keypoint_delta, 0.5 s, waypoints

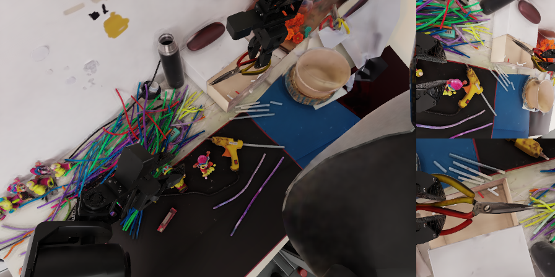R 146 607 455, -8 100 4, -44 -7 90, 22. L -84 577 125, 47 71 53, 75 0 -66, 28. Camera 754, 0 95 31, 100 0 0

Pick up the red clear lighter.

R496504533519498513543504475 L459547379493500511480500509
